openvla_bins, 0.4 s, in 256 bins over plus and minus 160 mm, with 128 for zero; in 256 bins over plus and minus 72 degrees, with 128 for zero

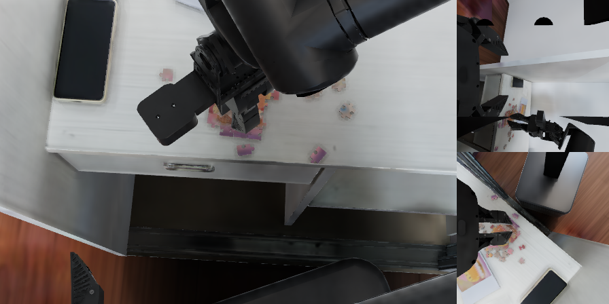R 8 -55 793, 0 25 97, -61 -77 20, 21. L -227 108 632, -14 -86 49, 99 -13 6, 108. Camera 797, 0 -25 -97

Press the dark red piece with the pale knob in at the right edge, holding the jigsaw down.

101 116 135 127 124 112 50 128 128 128 128 128 128 255
